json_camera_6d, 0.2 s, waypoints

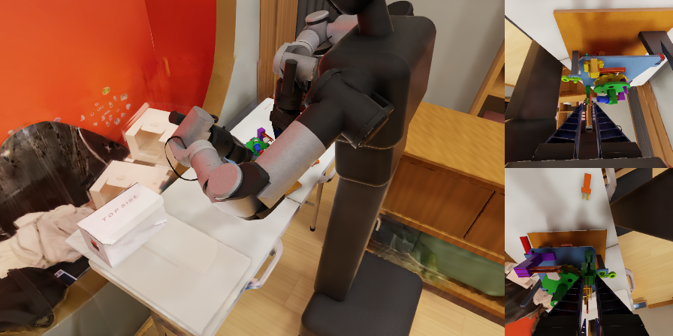R 97 -74 1199, -4 75 66, 60 54 -59, 21. L 3 -40 1132, 55 22 80, -62 -54 57, 24. Camera 942, 0 -73 -68
{"right": {"position": [0.097, -0.074, 1.199], "rotation": [0.797, -0.375, 0.474, 0.603, 0.541, -0.586], "gripper": 0.021}, "left": {"position": [0.003, -0.040, 1.132], "rotation": [-0.558, 0.814, 0.163, -0.618, -0.538, 0.574], "gripper": 0.024}}

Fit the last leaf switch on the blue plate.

{"right": {"position": [0.097, -0.069, 1.202], "rotation": [0.793, -0.375, 0.479, 0.608, 0.538, -0.584], "gripper": 0.000}, "left": {"position": [0.003, -0.040, 1.132], "rotation": [-0.557, 0.814, 0.162, -0.618, -0.537, 0.574], "gripper": 0.024}}
